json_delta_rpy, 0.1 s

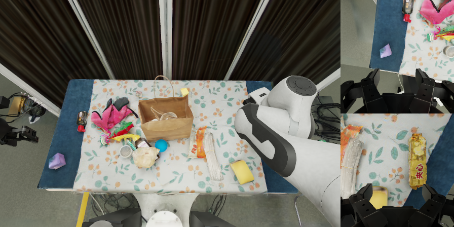R 446 -354 187, 0 -3 -100, 45 -89 3, 85. L 324 457 321, 0 0 -100, 20 -98 -1, 62. Camera 189 -44 900, 40 4 -92, 5 -100 -2

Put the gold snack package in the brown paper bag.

{"right": {"position": {"x": -0.7, "y": -6.6, "z": -3.8}, "rotation": {"roll": 0.2, "pitch": 0.2, "yaw": 0.7}}}
